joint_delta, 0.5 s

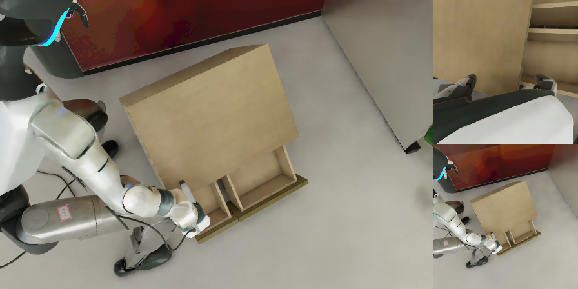R joints -26 -44 -14 56 20 31 23, 151 -241 279, 60 71 -38, -5 -44 -90, 95, tips -14 76 181, -10 189 173, -18 119 111, -38 113 100, -60 114 95. L joints -29 61 -11 -2 15 19 -27, 276 286 513, -22 -25 -94, 94 20 -27, 99, tips -3 71 183, -7 188 180, 3 113 110, 24 115 104, 44 119 101. Camera -76 -529 1346, 34 28 -90, 61 -79 -1

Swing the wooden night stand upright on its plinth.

R481502485509521514516500 L459518516481505512492500
